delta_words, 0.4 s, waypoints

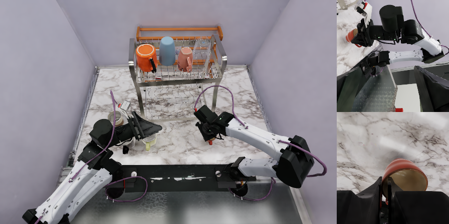R 197 782 292, -6 96 28, 89 -8 45, 7. L -48 568 249, 88 6 48, 21 -94 -27, 87. Camera 855, 0 87 49, 100 0 0

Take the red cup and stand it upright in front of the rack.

R right 1 near 2 tipaway 0 close 7 L near 1 tipaway 0 open 1
